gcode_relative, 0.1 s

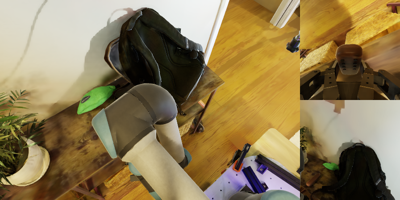R 432 115 134, 26 -16 -95, 53 85 0, 41. Camera 191 240 1226, 38 -31 -87, -63 -78 0

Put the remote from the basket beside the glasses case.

G91 G1 X-1.7 Y1.1 Z4.3 A0.3 B0.8 C0.6 S0.8
